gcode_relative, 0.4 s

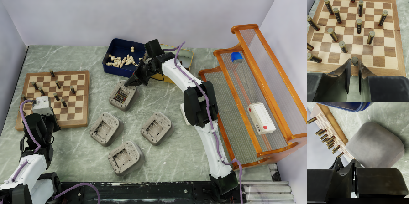R 458 54 80, 11 71 -70, -38 -62 -69, 0. L 293 352 80, 92 15 -35, 16 -99 -1, 13. Camera -171 -6 968, 51 -5 -86, -2 -100 5

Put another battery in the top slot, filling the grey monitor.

T2 G91 G1 X-0.8 Y-15.8 Z46.3 A-13.4 B5.7 C2.6 S0.0
